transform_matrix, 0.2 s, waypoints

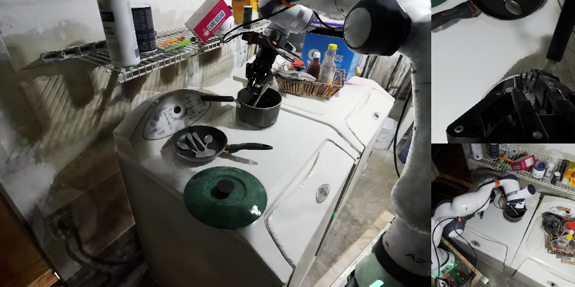R 652 -123 159, -2 50 -86, 100 1 -1, 22. Camera 13 533 548, 64 -50 -58, -60 -80 2
matrix: -0.007 1.000 -0.016 0.652 0.864 0.014 0.503 -0.123 0.503 -0.010 -0.864 0.159; gripper: 0.022

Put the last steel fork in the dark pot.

matrix: -0.010 1.000 -0.010 0.654 0.860 0.013 0.509 -0.134 0.509 -0.003 -0.860 0.128; gripper: 0.000
